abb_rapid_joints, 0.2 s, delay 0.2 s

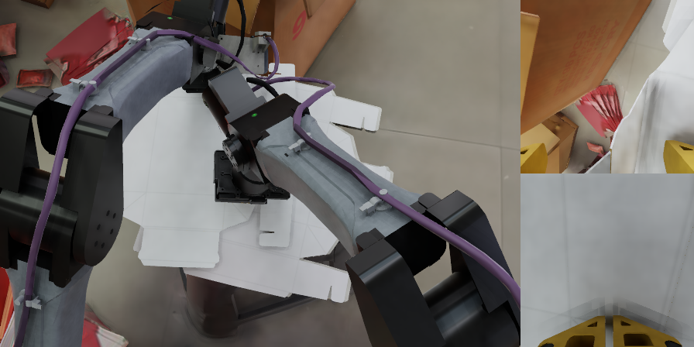R joints 38 126 91 -48 -9 31, 334 57 16, 1 19 -98, 12 -97 -19, 0. L joints -12 136 103 -27 -9 75, 559 139 27, 52 5 -86, -85 -9 -52, 63. Camera 118 7 700, 34 4 -94, 10 -99 0
T_ROB_R: MoveAbsJ [37.6,126.2,91.0,-47.6,-8.6,31.5], vmax, fine, tool0;
T_ROB_R: g_MoveTo 0.0;
T_ROB_L: MoveAbsJ [-11.9,135.7,102.8,-27.0,-9.2,74.7], vmax, fine, tool0;
T_ROB_L: g_MoveTo 62.9;

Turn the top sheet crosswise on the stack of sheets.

T_ROB_R: MoveAbsJ [37.7,127.1,90.9,-48.0,-10.2,31.3], vmax, fine, tool0;
T_ROB_L: MoveAbsJ [-12.0,130.9,101.5,-31.0,-10.2,73.3], vmax, fine, tool0;
T_ROB_L: g_MoveTo 64.2;
